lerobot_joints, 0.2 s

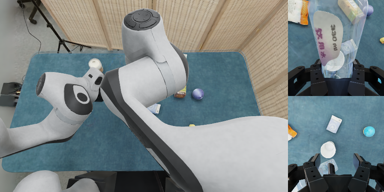R joints 36 -6 -2 -126 -1 120 64, 425 27 301, 0 0 -100, -97 -25 0, 61. L joints -72 -22 66 -157 -47 163 27, 439 128 182, 26 -57 -78, -59 -73 33, 44. Camera 188 1 843, 37 3 -93, 10 -100 1
{"right_j1.pos": 35.5, "right_j2.pos": -6.4, "right_j3.pos": -2.1, "right_j4.pos": -126.3, "right_j5.pos": -0.5, "right_j6.pos": 119.8, "right_j7.pos": 63.9, "right_grip.pos": 72, "left_j1.pos": -72.1, "left_j2.pos": -22.3, "left_j3.pos": 65.6, "left_j4.pos": -157.3, "left_j5.pos": -47.0, "left_j6.pos": 162.7, "left_j7.pos": 26.5, "left_grip.pos": 52}

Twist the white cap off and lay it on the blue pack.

{"right_j1.pos": 36.5, "right_j2.pos": -2.0, "right_j3.pos": -0.7, "right_j4.pos": -123.2, "right_j5.pos": -0.1, "right_j6.pos": 121.1, "right_j7.pos": 65.1, "right_grip.pos": 72, "left_j1.pos": -82.4, "left_j2.pos": -30.2, "left_j3.pos": 81.9, "left_j4.pos": -157.3, "left_j5.pos": -49.5, "left_j6.pos": 166.8, "left_j7.pos": 45.8, "left_grip.pos": 5}
